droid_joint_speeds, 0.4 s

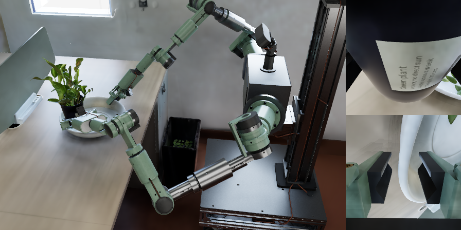R joints 38 100 111 69 135 -17 105, 655 10 39, 63 20 -75, 35 79 50, 27. L joints 28 56 -85 -88 -66 75 7, 702 345 171, 66 -65 -37, -70 -71 0, 71. Camera 157 1492 1012, 11 -82 -56, -99 -14 0

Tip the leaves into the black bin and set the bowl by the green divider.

[-0.10, -0.02, 0.05, -0.07, -0.17, -0.02, 0.11, 1.00, 0.00, 0.00, 0.00, 0.00, 0.00, 0.00, 0.00, 0.60]
